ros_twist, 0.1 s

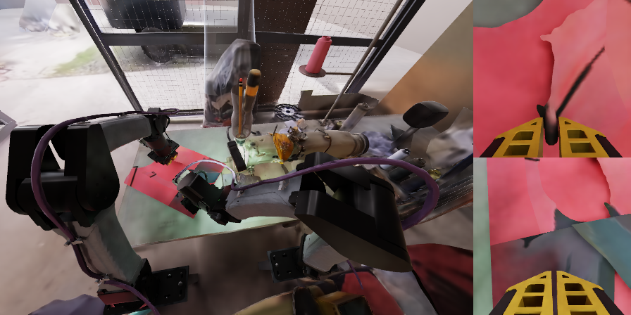R 256 120 43, 53 51 -68, 70 -71 1, 0. L 425 210 35, 20 2 -98, 74 -66 14, 8. Camera 13 7 561, 59 -13 -80, -15 -99 5

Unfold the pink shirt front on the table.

right_twist: {linear: {x: 0.000, y: 0.000, z: 0.000}, angular: {x: 0.00, y: 0.02, z: -0.02}}
right_gripper: {position: 0.000}
left_twist: {linear: {x: -0.002, y: -0.001, z: -0.005}, angular: {x: 0.00, y: 0.00, z: 0.00}}
left_gripper: {position: 0.000}
